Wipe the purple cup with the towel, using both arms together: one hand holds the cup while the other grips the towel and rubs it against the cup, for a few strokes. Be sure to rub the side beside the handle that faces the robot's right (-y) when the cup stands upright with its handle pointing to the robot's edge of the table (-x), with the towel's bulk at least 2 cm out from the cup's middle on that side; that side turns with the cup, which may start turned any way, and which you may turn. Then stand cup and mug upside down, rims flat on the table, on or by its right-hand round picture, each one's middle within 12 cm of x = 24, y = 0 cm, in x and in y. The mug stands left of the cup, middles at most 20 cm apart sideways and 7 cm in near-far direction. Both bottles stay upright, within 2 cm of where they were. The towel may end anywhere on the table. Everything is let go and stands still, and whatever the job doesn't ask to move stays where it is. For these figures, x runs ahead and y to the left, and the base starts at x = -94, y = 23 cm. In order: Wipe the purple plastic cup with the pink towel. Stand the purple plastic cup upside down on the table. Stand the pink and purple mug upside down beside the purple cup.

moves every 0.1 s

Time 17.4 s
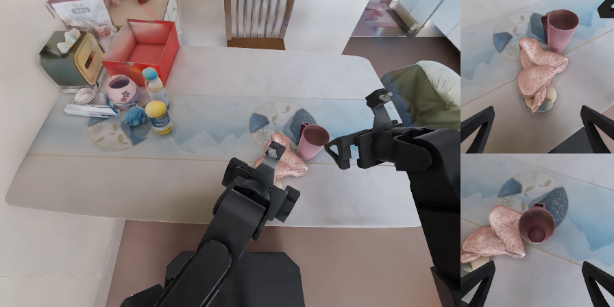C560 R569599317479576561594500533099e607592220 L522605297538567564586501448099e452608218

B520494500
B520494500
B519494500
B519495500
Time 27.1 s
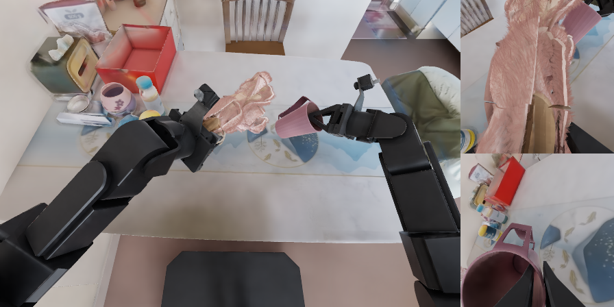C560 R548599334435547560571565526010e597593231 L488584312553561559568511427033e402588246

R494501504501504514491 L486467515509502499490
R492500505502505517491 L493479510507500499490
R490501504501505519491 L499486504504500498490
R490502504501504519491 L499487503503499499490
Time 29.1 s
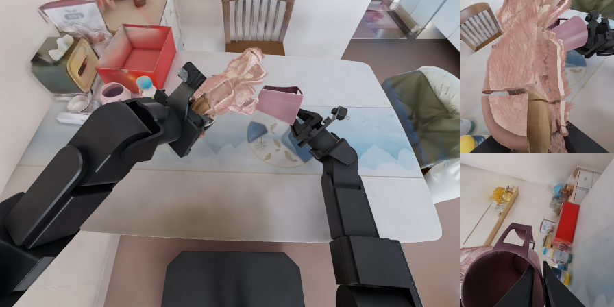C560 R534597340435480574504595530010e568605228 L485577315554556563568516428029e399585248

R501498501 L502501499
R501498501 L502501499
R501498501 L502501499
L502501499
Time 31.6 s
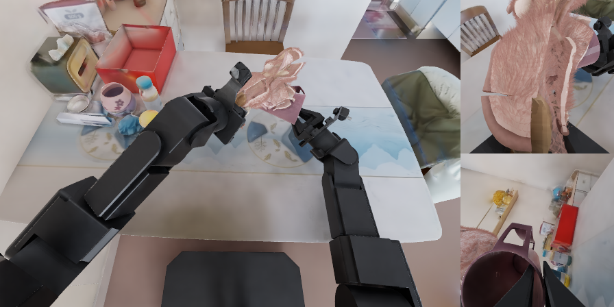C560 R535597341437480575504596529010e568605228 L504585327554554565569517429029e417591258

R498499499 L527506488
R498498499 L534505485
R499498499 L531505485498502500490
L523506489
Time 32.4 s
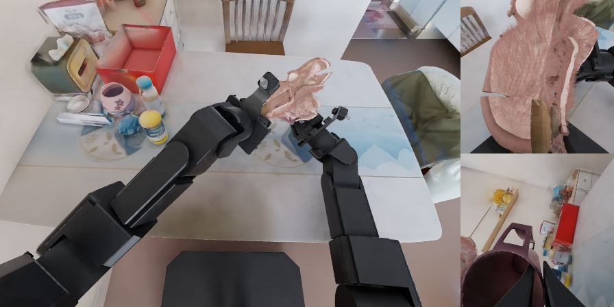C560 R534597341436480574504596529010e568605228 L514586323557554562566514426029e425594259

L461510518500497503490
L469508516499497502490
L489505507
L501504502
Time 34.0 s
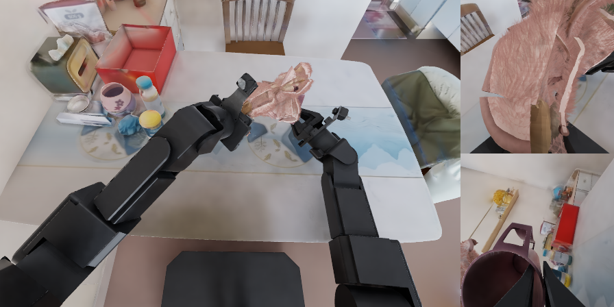C560 R535597341437480575504596529010e567605228 L507590326556555562567515427029e419593257

L516502496
L529500491
L532500488
L524502491
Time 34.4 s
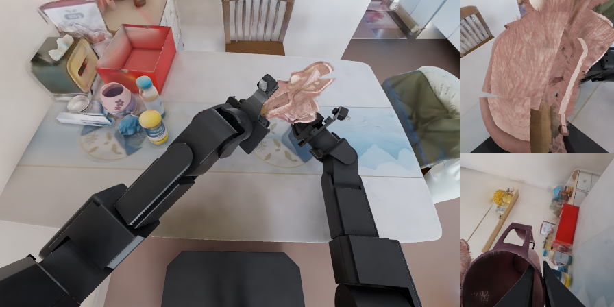C560 R535597341437480575504596529010e567605228 L516588324555554563567515428029e426595258

L502507499
L489510504
L475511510
L463513515499498503490
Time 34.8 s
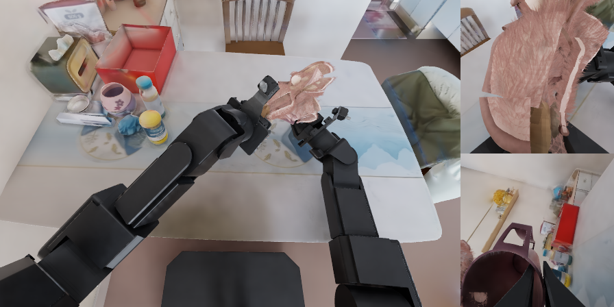C560 R534597341437480575504596529010e567605228 L514589324558553562566514426029e425595257

L466511516499497504490e478494495
L474509512499497503490
L479508511
L476494503
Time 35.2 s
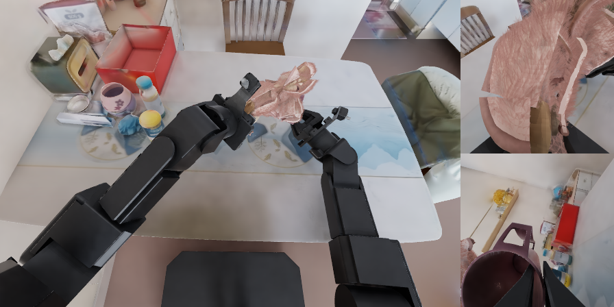C560 R534597341437480575504596529010e567605228 L507590327556555562567515427029e420593256

L470478500498498502490
L480476500
L490482504504499500490
L495494503
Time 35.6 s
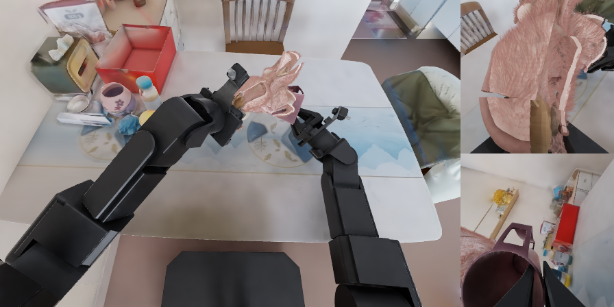C560 R534597341437480575504595529010e567605228 L502585326556556562567514427029e416592256

L495497503
L495497503
L495497503
L495497503
L496497503
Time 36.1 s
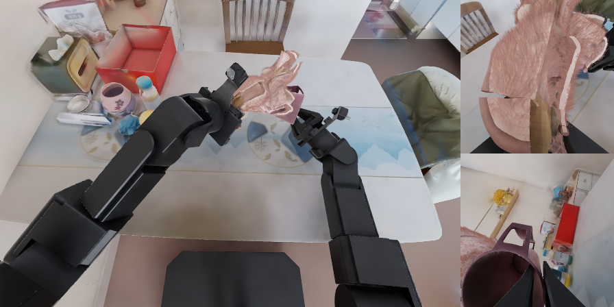C560 R534597341437480575504595529010e567605228 L502585326555556562567515427029e416592256

L497497502
L498498501
hold
hold
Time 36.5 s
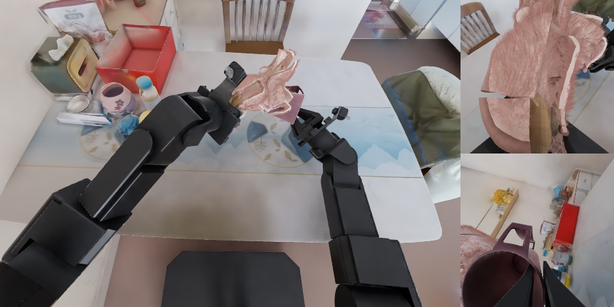C560 R534597341437480575504595529010e567605228 L501585327555556563567515428029e415591256

hold
hold
L488493493
L476488486
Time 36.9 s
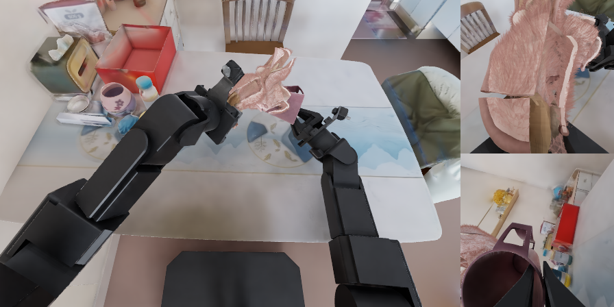C560 R534597341437480575504595529010e567605228 L498583326555556563567515428029e413590255

L469485482
L472496477
L475504474
L475509473
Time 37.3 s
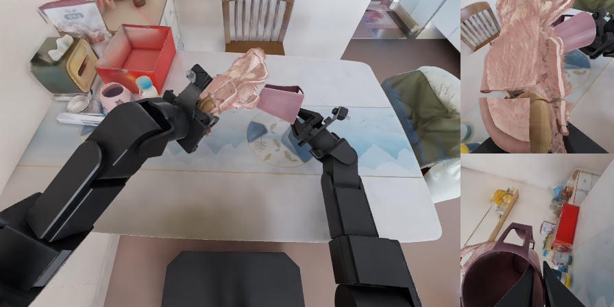C560 R534597341437480575504595529010e567605228 L486582318554555563568516428029e401587246

L476513473
L478515473
L479519472
L479520473
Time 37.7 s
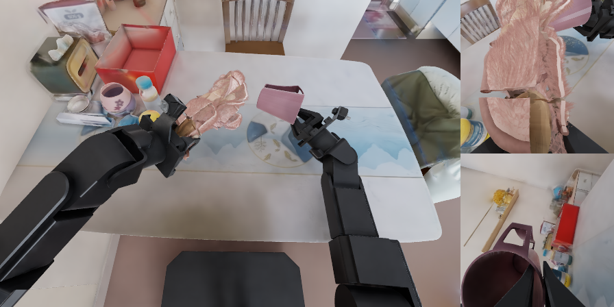C560 R534597341437480575504595529010e567605228 L476587309554555564568516428029e391582233

L479520474
L478521473497501501490
L480526475495501502490
L482528479495501501490
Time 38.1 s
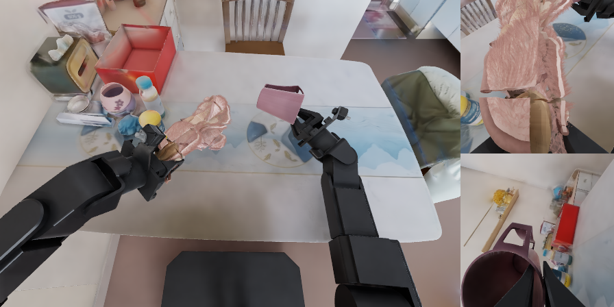C560 R534597341437480575504595529010e567605228 L468594302554556562567516428029e383576222

L484531480494501501490
L486539485490500503490
L491542490489500503490e502501494
L495542493489501502490
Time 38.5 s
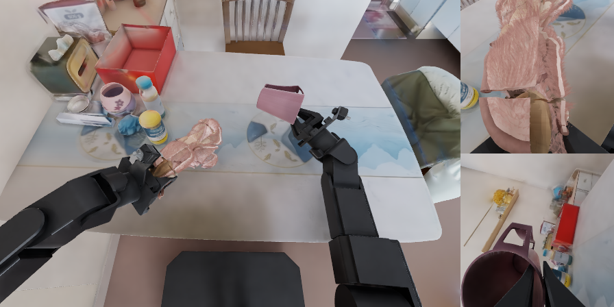C560 R534597341437480575504595529010e567605228 L462607297553564556566511425028e380572217

L498543494488501501490
L503545494488501500490
L505541498490501500490
L506538497492501500490
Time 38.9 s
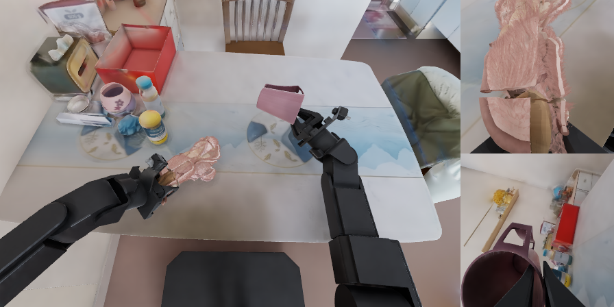C560 R534597341437480575504595529010e567605228 L461622296552572547564504423028e382574219

L506536496494500500490
L506537495496500499490
L507537495497501499490
L505525496497500500540
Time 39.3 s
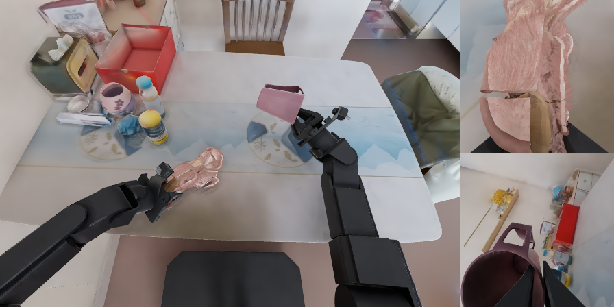C560 R534597341437480575504595529010e567605228 L461632296552573545564502423028e384577220

L506513496497500499540
L507505496498501499540
L507504496499501499530
L508504495499501498518
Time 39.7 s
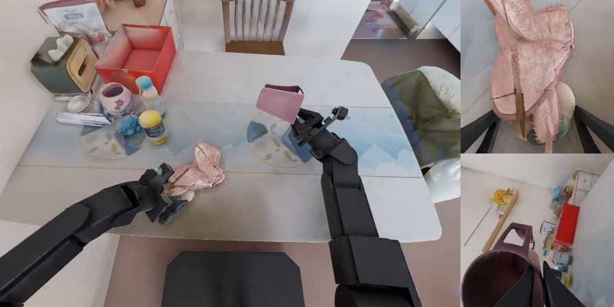C560 R534597341437480575504595529010e567605228 L461634296551574545565502424082e385578220

L508504494498501498507
L506504495
L503502497
L501501498
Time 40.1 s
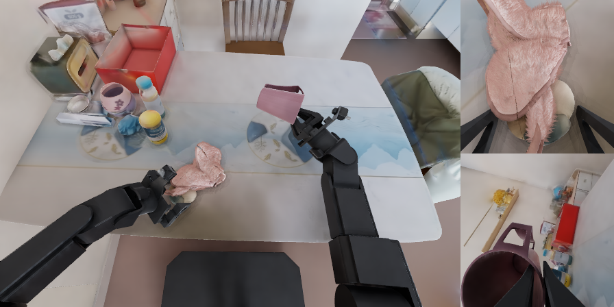C560 R534597341437480575504595529010e567605228 L462635295552573543564500423088e385578220

L497478496
L494455493
L495435499502500498500
L494433505500499496500e485481499
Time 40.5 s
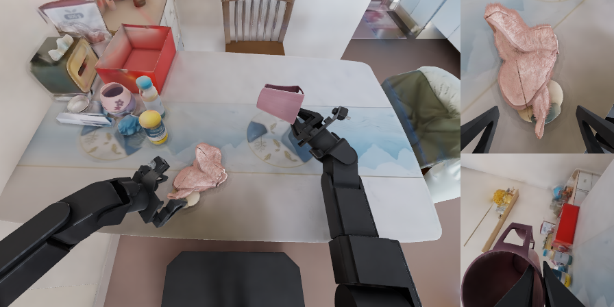C560 R534597341437480575504595529010e567605228 L462621292554574539565493424088e382574220

L506447515497498491500
L512459524495497488500
L514472532493496487500
L516482532492495486500
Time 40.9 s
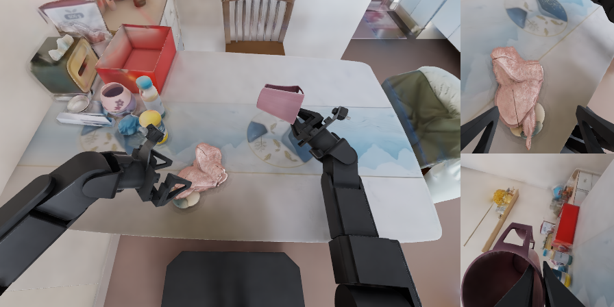C560 R534597341437480575504595529010e567605228 L468607299567567532563471428088e384576226

L515490530490494487500
L515491528489495487500
L517490529490495486500
L516491530490495486500
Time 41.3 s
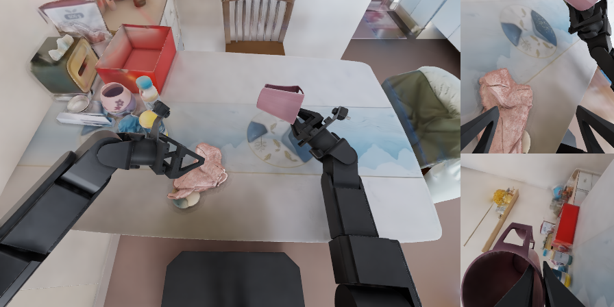C560 R534597341437480575504595529010e567605228 L476603309578557525559447439088e392583234

L516492528489495486500
L515492529489495487500
L517490528489495486500
L517490529489495486500
